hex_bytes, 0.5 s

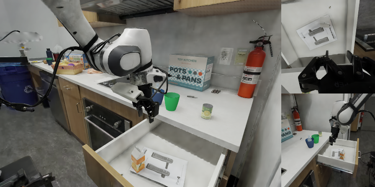R 22 309 508, 11 99 10, -67 0 74, 60. Camera 537, 0 37 93, 100 0 0

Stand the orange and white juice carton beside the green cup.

9EF7038C28167F184051B
